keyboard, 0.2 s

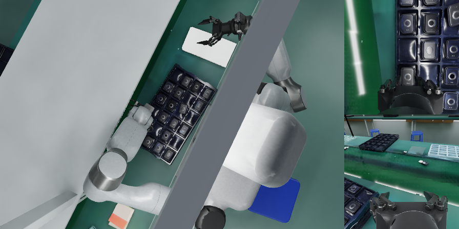R 122 1278 470, -82 58 4, 7 3 100, 89. L -132 1382 57, -2 100 1, 85 2 -53, 39. Camera 1480, 0 100 7, 100 0 0

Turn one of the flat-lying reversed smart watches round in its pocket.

L> f2 x11
